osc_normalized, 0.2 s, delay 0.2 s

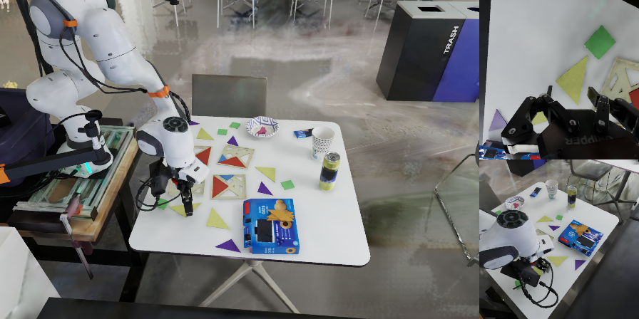R 408 -198 24, 1 0 -100, -30 95 0, 74. Camera 650 -979 920, -6 76 -65, 100 8 0

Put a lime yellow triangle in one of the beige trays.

[-0.002, 0.005, -0.035, 0.004, -0.004, -0.001, -0.67]
